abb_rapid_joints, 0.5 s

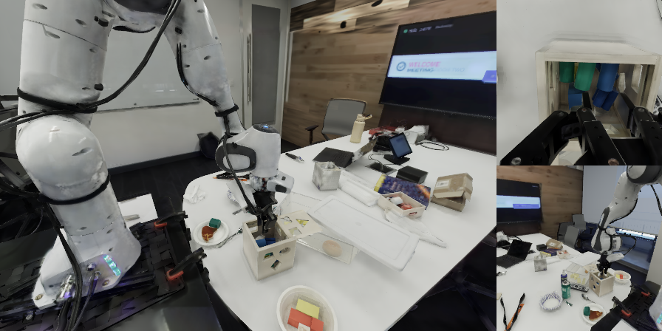R joints 15 22 -21 -145 29 164 -26, 435 -93 161, 0 0 -100, 15 99 0, 35. Camera 126 -511 649, 46 77 -44, 86 -52 0
MoveAbsJ [14.7,22.4,-21.5,-145.2,29.1,164.4,-26.1], vmax, fine, tool0;
g_MoveTo 35.1;

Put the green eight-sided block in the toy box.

MoveAbsJ [24.4,12.0,-23.3,-154.7,18.0,164.6,-26.8], vmax, fine, tool0;
